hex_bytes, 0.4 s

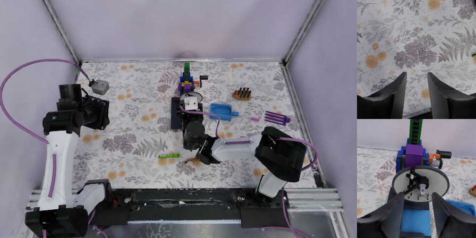R 42 738 512, -3 -6 100, 99 -13 2, 41. L -275 722 430, 22 74 63, 95 0 -32, 30. Camera 958, 0 86 51, 100 0 0

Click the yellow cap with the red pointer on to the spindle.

8067F87F0800800800850800800800800800800A75
